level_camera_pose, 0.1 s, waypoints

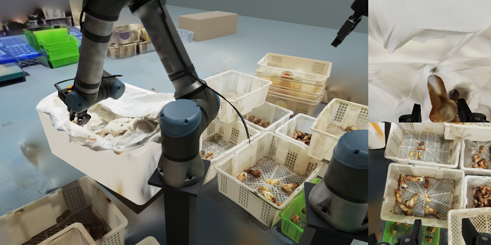R 564 227 946, -27 93 23, 64 0 77, 50. L -486 580 948, -45 89 0, -70 -35 62, 46. Camera 979, 0 52 86, 100 0 0
R641557487473593523564500577050 L379645487455589500430465562046

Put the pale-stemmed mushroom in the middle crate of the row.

R641557487474594522564500577049 L378646487455589500430465562033
